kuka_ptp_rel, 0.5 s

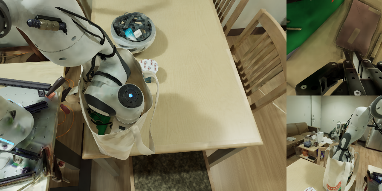R joints 3 31 -1 -141 28 163 40, 412 5 25, -13 11 -98, 89 45 -7, 12. Camera 479 -295 852, 2 47 -88, 100 -6 -1

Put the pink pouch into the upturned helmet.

PTP_REL {A1 -2.28, A2 -2.69, A3 2.45, A4 -0.21, A5 2.56, A6 -4.08, A7 -3.10}
GRIP(69.9)
